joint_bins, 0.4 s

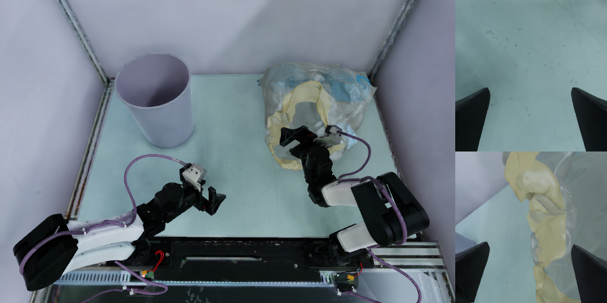R joints 22 83 18 58 19 43, 366 -192 130, 99 5 -11, -3 -77 -64, 90. L joints -52 56 7 29 -8 -14, 193 82 82, 68 -66 -32, -63 -75 19, 90. Camera -191 -1 960, 51 3 -86, 1 -100 -3

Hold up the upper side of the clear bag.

128 157 135 158 144 162 242 109 166 147 141 136 150 254
